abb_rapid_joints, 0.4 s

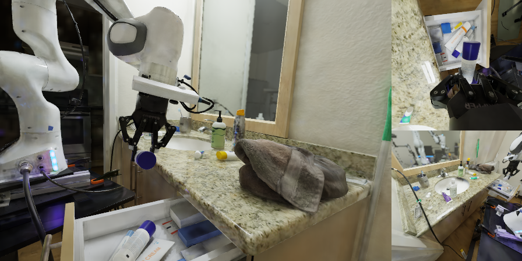R joints -77 1 0 -140 -11 134 -129, 75 -451 72, -16 6 -99, -84 52 16, 37. Camera -221 -821 208, 80 58 -14, 59 -80 6
MoveAbsJ [-77.2,1.1,-0.1,-139.6,-11.1,134.4,-128.7], vmax, fine, tool0;
g_MoveTo 36.6;

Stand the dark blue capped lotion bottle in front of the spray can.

MoveAbsJ [-74.0,-8.2,5.5,-149.6,-22.3,146.9,-115.5], vmax, fine, tool0;
g_MoveTo 0.2;
